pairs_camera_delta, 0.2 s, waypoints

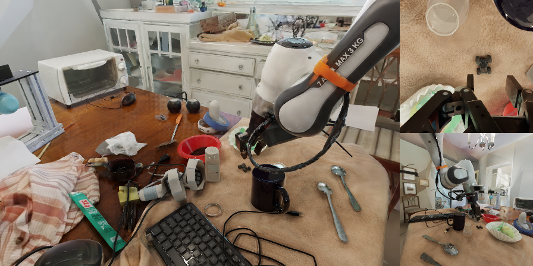R 152 59 739, -11 71 70, -91 21 -36, 44. Camera 518, -2 -86 -51

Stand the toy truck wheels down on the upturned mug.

position x=+4 y=+3 z=-4 rotation rx=+0.4 ry=-0.3 rz=+0.6 grip=-1
